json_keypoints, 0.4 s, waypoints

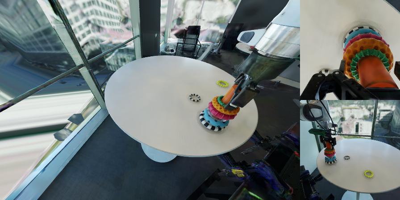R 409 108 133, 0 0 -100, -43 90 0, 80. Camera 346 470 378, 60 -34 -72, -48 -88 1
{"arm": {"points": [408.5, 107.8, 253.3, 430.3, 62.7, 133.3, 387.4, 153.0, 133.2]}}

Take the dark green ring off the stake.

{"arm": {"points": [410.4, 109.4, 253.9, 431.5, 64.0, 134.0, 388.4, 154.2, 133.9]}}
